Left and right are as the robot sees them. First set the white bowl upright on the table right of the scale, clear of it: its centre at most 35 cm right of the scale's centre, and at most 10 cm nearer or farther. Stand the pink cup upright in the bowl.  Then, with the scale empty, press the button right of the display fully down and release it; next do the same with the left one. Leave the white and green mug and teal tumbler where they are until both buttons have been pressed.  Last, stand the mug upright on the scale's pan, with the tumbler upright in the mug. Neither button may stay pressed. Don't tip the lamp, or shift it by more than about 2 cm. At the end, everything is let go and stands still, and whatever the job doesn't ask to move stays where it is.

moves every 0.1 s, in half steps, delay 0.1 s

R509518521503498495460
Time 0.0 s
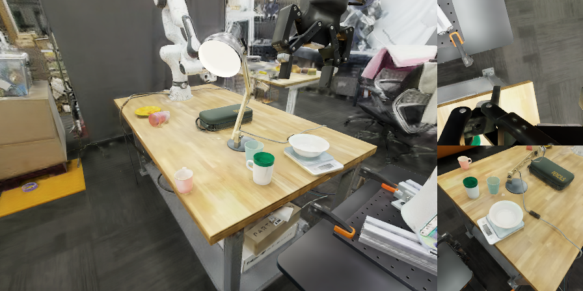C529 R535527350484595471409475467087e643444302

R515536542508498490460
R524554564511496485460
R528566580515494482461
R529570586515494482471
R521554567513494485481
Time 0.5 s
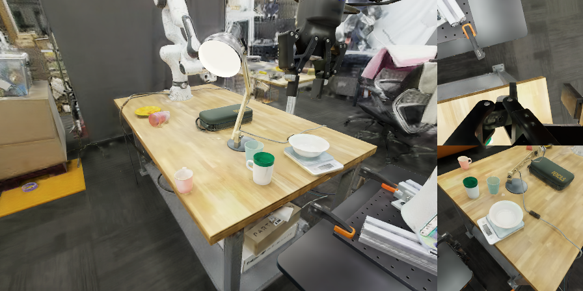C529 R539535358491597476408483465044e639441304

R521552567513494485491
R521552569515492484500
R525558578517492482500
R520548565513494485500
R523552567513494485500
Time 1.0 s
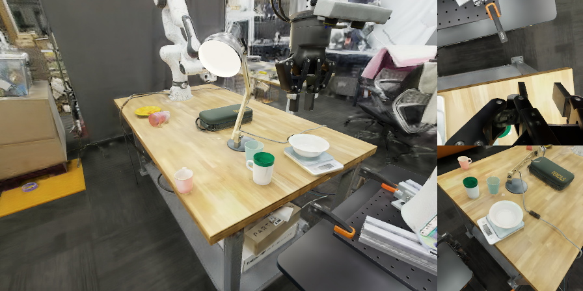C529 R543545369501599483408494462035e630437309

R524554571515492484500
R525560578517492482500
R520550563513492485500
R520552565511492485500
R521554569513492485500
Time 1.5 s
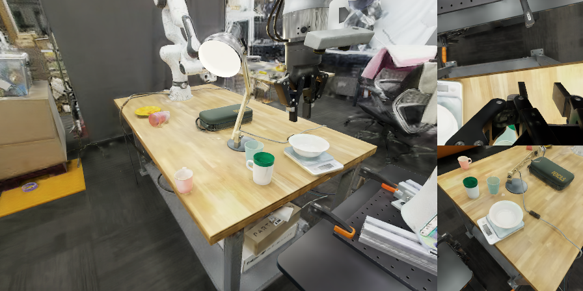C529 R548554379510599490409505459035e621434315

R525558578515492482500
R518546564513494485500
R517550566513496485500
R515550570515496484500
R517554578517496482500
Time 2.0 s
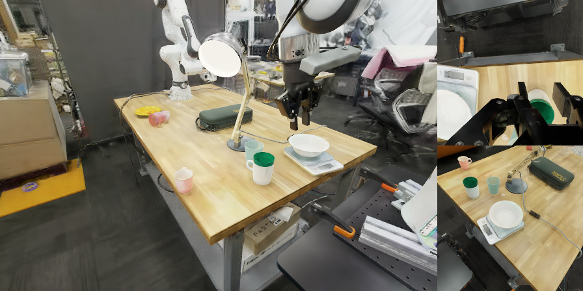C529 R553564390519598499412517456035e613433324

R510544565511498485500
R509548568511498485500
R508552574511498485500
R512558581515496484500
R506548566512498487500
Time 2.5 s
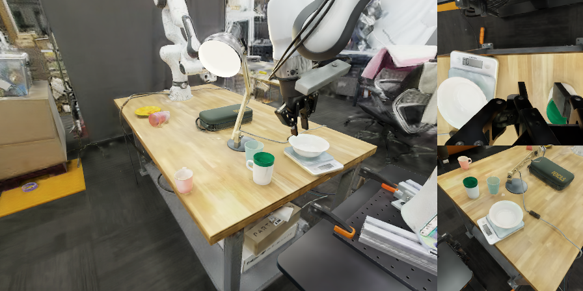C529 R558573402529595507416529455035e605433335

R506552566512498487500
R508554572512498487500
R510558582515496484500
R505550569512498489500
R507554570510498490500
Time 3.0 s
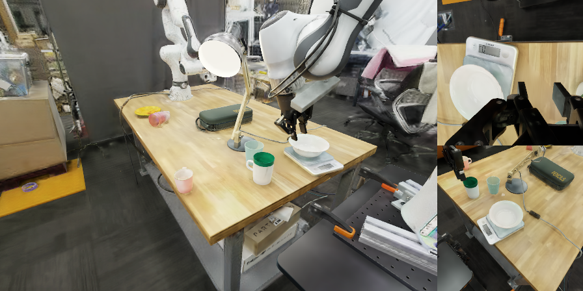C529 R562582412538591515420541455035e599435350

R510558576512498487500
R515562585513496487500
R512552571512498487500
R514554573512498487500
R514550573513498487500
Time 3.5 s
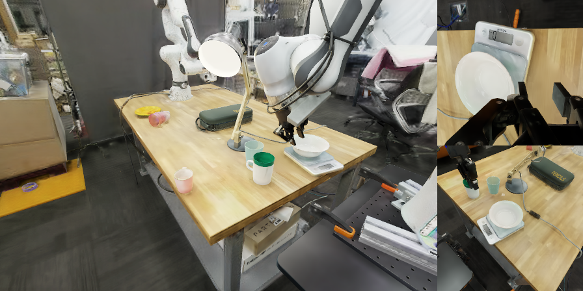C529 R565592422544587521424548456035e594441364

R516546572515498484500
R513542567513498485500
R508532556512498487500
R505526550510498490500
R504520544510498490500
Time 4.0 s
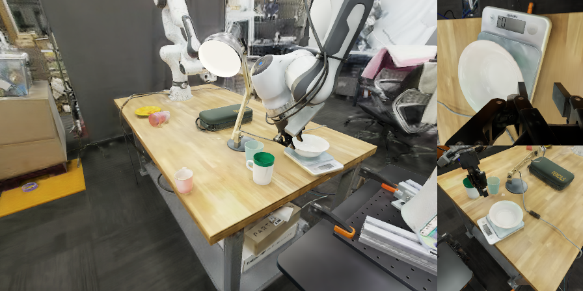C529 R568600431549583526428555457035e590447373

R505514542510498492500
R504512538510498492500
R504510536508500492500
R503508534508500492500
R503508534509498494500
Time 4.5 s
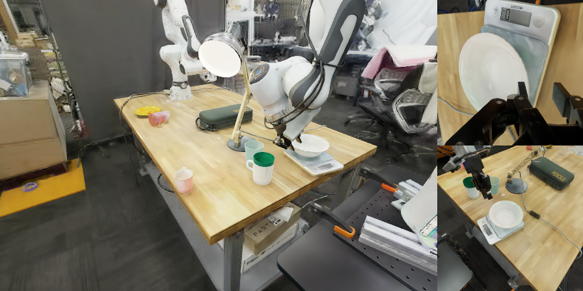C529 R569603434551581528430558458035e588450377

R503506532509498494500
R504504526509498494500
R501500522507500494500
R500496520507500496500
R498494519507500496500
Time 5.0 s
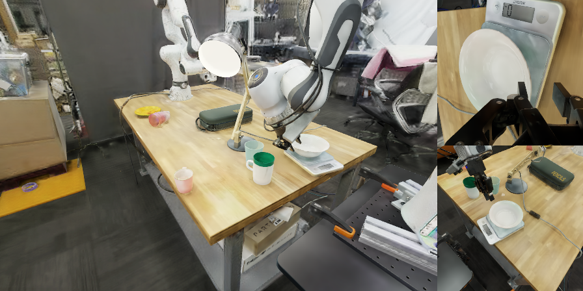C529 R570605436552580529431559458035e586452379

R500494518505500497500
R500494518505498497500
R499496515505498497500
R500498510
hold
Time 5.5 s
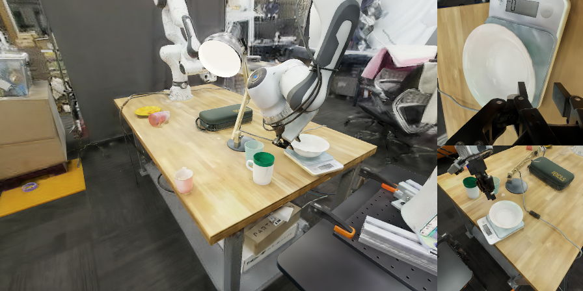C529 R570604438553579531432561459035e586452379

hold
hold
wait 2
R505516511
R509530521
R507532521
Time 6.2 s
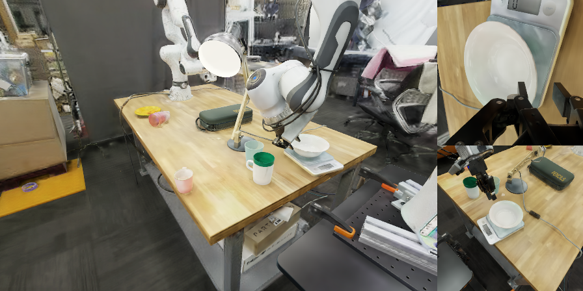C529 R570605440553578532433562460035e585453380

R510538518
R509538514
R509536512
R506530509497500505500
R504526507497500507500
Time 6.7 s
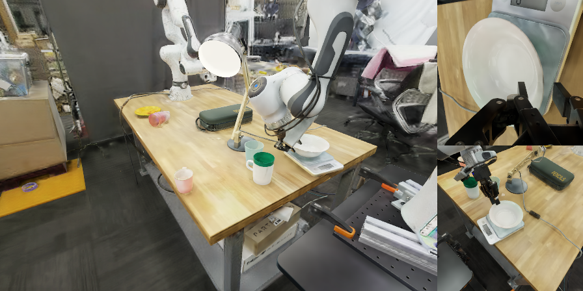C529 R574610443555577532434564460035e584457383

R501524506497500507500
R501522506497500507500
R503524505497500507500
R503524505497500507500
R500520502497500507500
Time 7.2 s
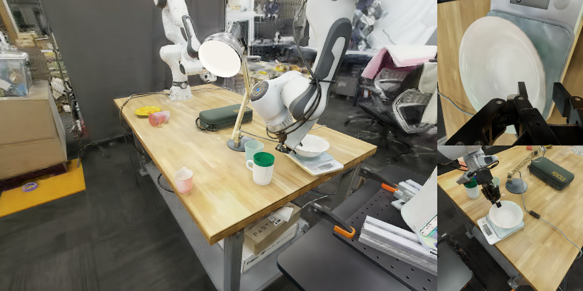C529 R576613444555577532434564460035e583459385

R498514500497500507500
R494510499497500507500
R494508499497500507500
R494506499497500507500
R493508497497500507500
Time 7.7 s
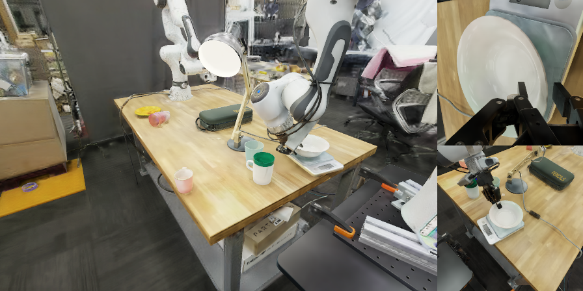C529 R576614444555577532434564460035e583460386

R498506498497500505500
R500504498
hold
hold
hold
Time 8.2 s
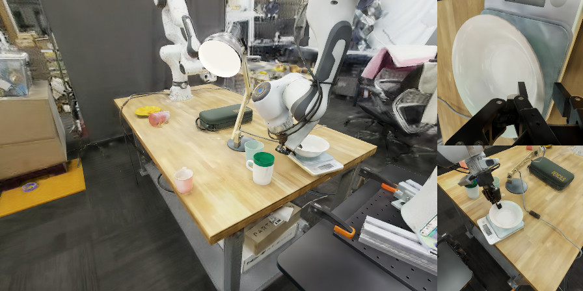C529 R575615444553579531432562460035e584460386

hold
hold
R500498498500500500464
R500498498500500500464
R500498498500500500467
R500498498500500500477
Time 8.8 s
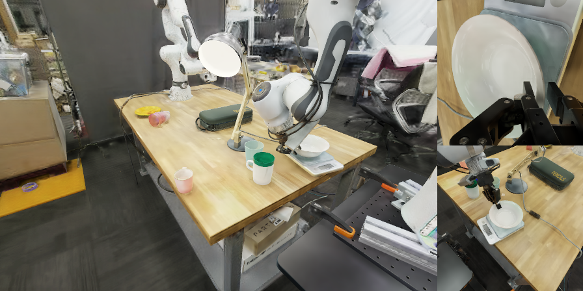C529 R575615444553579531432562460013e584460386

R500498498500500500487
R500498498500500500492
R500498498500500500492
R500496498500500500492
R500482498
R499470496
R499450496
R501436496
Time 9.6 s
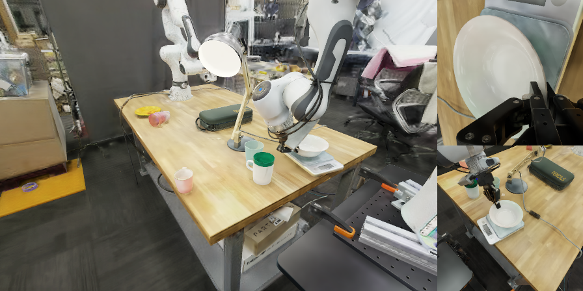C529 R575614445552579532432561459007e585459386

R505440495
R509450494
R513462493
R513472493
R513476493
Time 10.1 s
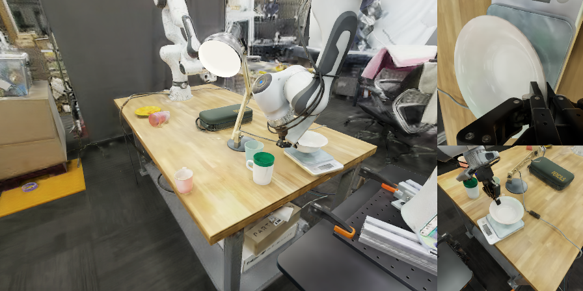C529 R574609445551579533432561458007e586456383

R511478494
R509478496
R508480498
R506486501
R502494500
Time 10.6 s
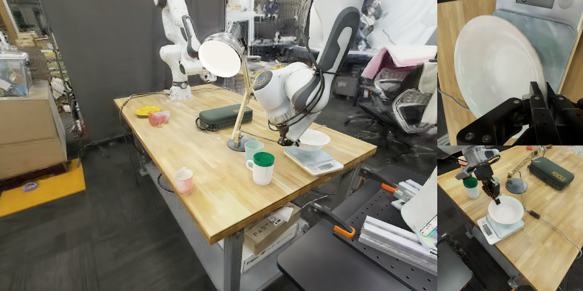C529 R575606444553579531432561460007e587454382

hold
R498504500
R498504500
R496504501
R496504501
R498504500
R498504502
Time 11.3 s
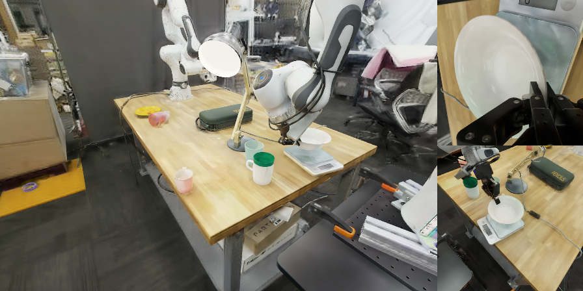C529 R575606444553579531432561460007e587454381

R500504502
R500504502
R500504502
R527506512500492500492
R552506523500482500493
R577508532500472500493
R590508536498466502493
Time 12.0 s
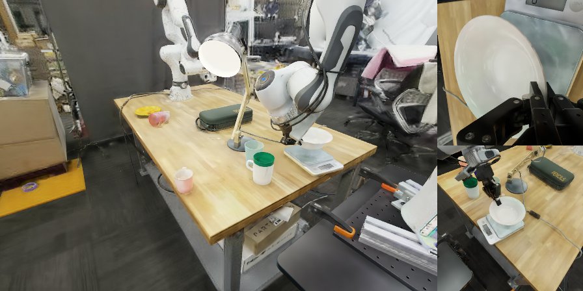C529 R580606446553577535436563456007e588454382

R595506532497464505493
R570502519497472507493
R565500516498472509493
R563500517500470508493
R572500521500466508493
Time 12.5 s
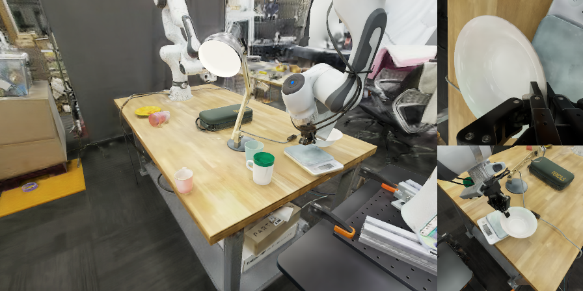C529 R596608453546577543446563444007e594454384

R560500511500474508493
R566504512498474509493
R566510512497472507493
R573516517497468507492
R560518511495476507493
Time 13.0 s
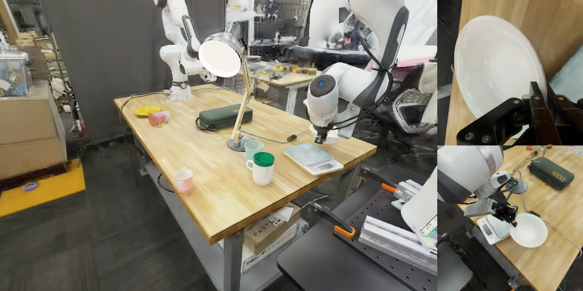C529 R610608458538576552458565436007e600454387

R560530511493478508492
R552538513493478508493
R547542516494478510493
R542544513494480510493
R526538507494486510492
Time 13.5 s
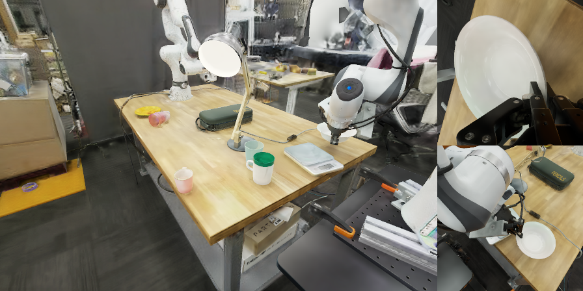C529 R622611462531576557467565431007e606456390

R511540502494492510493
R497540497493494508492
R491538496493496508493
R493538495493496508493
R497536497495498507492e527522521
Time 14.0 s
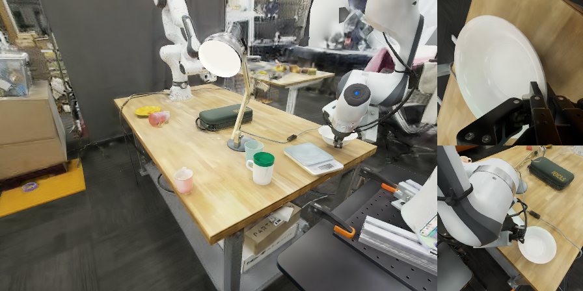C529 R623616462529577557469564430007e609460394

R499534496495498507493e531522520
R503534497495498507493
R503528497495496507493
R503522497497496505492
R500516498497496505492
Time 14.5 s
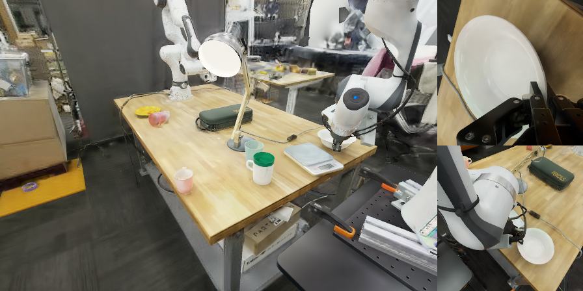C529 R623620462528578556468563429007e611462396

R499512496497496505493
R497510497497496505493
R499510496497498505493
R501510496
R501508496
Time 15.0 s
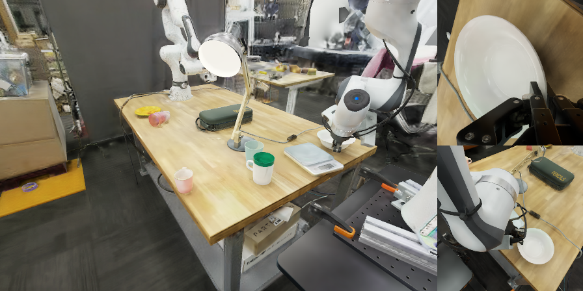C529 R623621462527578557468563429007e612463397

R499506496
R497504495
R495504495
R495504495
R497504495
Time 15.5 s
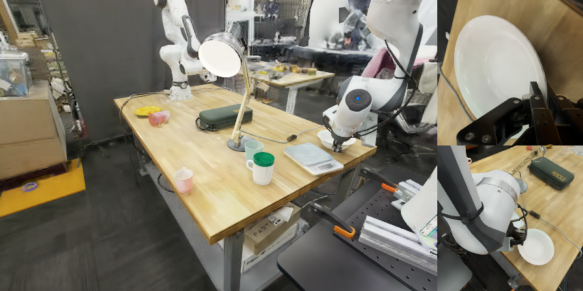C529 R624621463526578557467562429007e613463397

R497504495
R497504495
R497504495
R497504495
R497504495498498500528
R497504495498498500528
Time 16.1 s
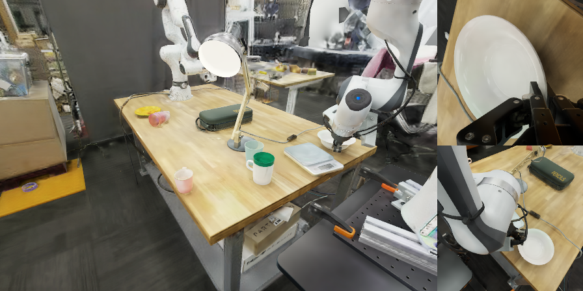C529 R624621463526579556467562429007e613463397

R497504495498498500528
R503498503502500498519
R504494507503500497509
R504494507
R496470491e508474480
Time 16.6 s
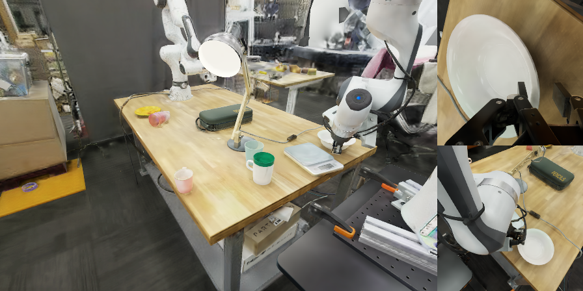C529 R623622461525580555467560427036e613463396

R490450474e506454460
R463422451502500500500
R442398431498504500500
R427402430496506501540
R416414434494506501540
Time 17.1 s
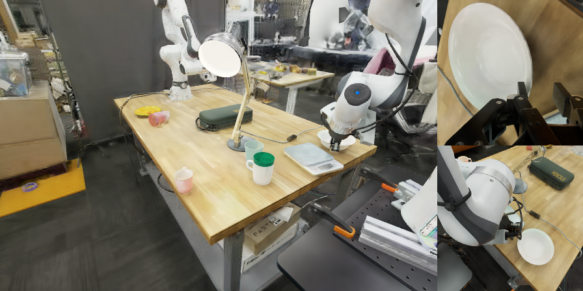C529 R615615456523581554466558426038e611457392

R413430441492504502540
R438452452494504501540
R443460455494504501530
R441464456492506502521
R430462454490506502511
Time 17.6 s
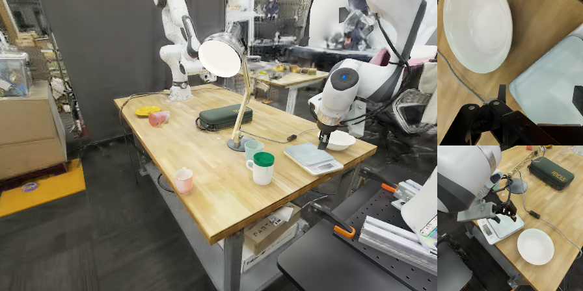C529 R600607450522584550464555425086e606450383

R444464461492504502500
R440462462492504502500
R440462458492504502500
R431460456490506502500
R446464461492504502500
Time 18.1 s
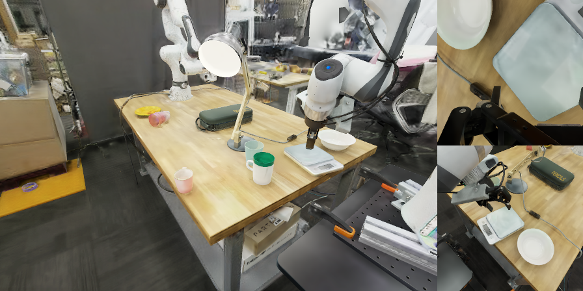C529 R585603445520587545461549422087e602447379

R444464459492504502500
R443466457490504502500
R434466453490506502500
R450470460492504502500
R446472459492504502500
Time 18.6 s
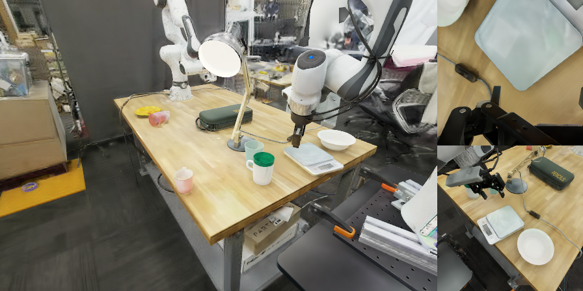C529 R570599441518590540458544420087e599445374

R446474459492504500500
R437474454490506500500
R453476461492504500500
R453478463493504497500
R451480466493506497500
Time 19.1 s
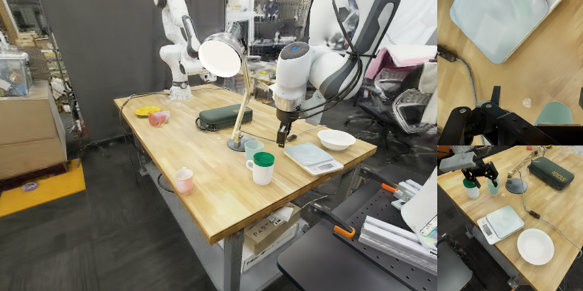C529 R556597435514593535456538418087e596444371

R441482464491506498500
R453484471493504497500
R449488474493504497500
R445492473493506495500
R434494469491506496500
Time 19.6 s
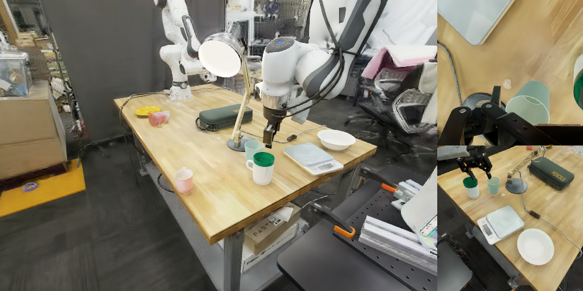C529 R544595430512594531454533418087e594444370

R447498475491504496500
R443504474489504496500
R441510472489506498500
R430512470487506499500
R445512473489506496500
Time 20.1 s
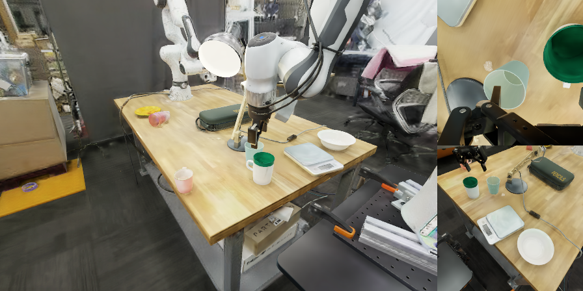C529 R530593425509596527452528417087e590445370

R441514472489504496500
R436516471487504497500
R428518469485506497500
R445516473487506497500e466522512
R441518472487504497500e462526512
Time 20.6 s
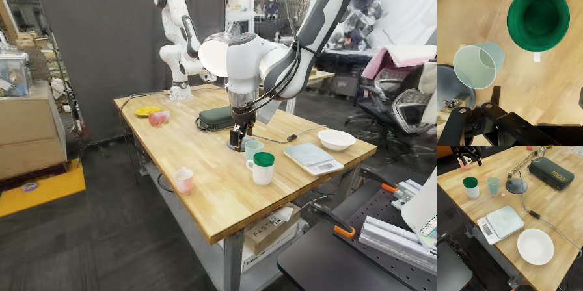C529 R515595420507597521450522417087e586449373

R436520471487504497500
R428520471487504497500
R446518477489504496500
R441522474489504496500
R436524471487504497500
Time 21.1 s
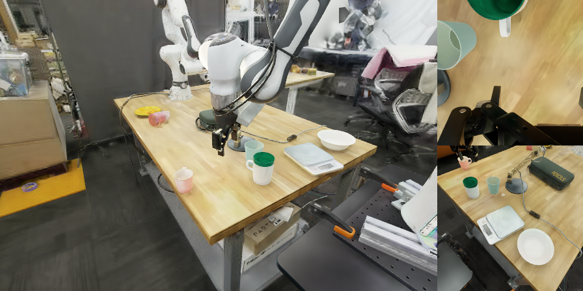C529 R502596416505598517448517416087e580453375

R425524467485506497500
R441522472487506497500
R438524471487506497500
R434526469487506497500
R425528465485506497500
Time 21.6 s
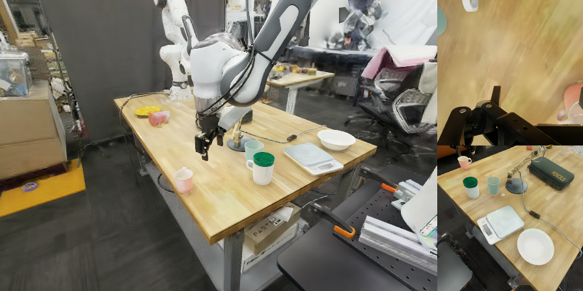C529 R489599411502599512447511416087e574459378

R440524470487506497500
R438524469487506497500
R440524470487506497500
R440524470487506497500
R445522471487506497500
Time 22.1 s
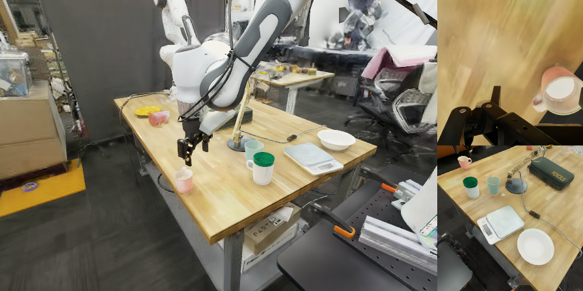C529 R476602407499600507446506416087e568466380

R458520476489504496500
R469518478491504496500
R475516481490504494500
R482514482490504494500
R484510481490504494500
